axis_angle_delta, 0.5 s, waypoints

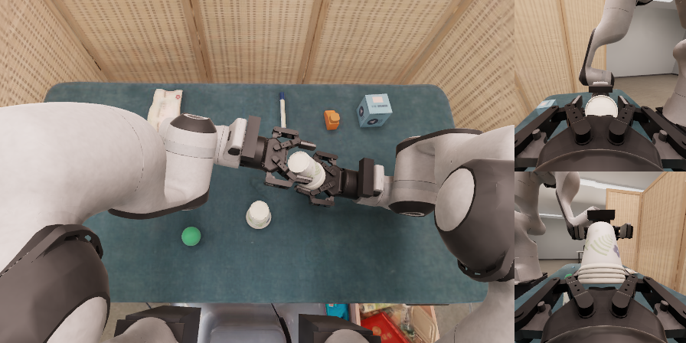R 432 -106 153, 10 99 14, 99 -10 2, 67. L 431 -115 230, -10 -99 -12, -99 10 -3, 72. Camera 171 -1 835, 36 0 -93, 6 -100 2

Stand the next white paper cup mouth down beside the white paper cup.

right position: 0.0 0.0 0.0; rotation: 0.78 -0.62 -0.14 0.1
left position: -0.2 -0.4 0.1; rotation: -0.40 0.48 -0.78 0.2; gripper: 7.2
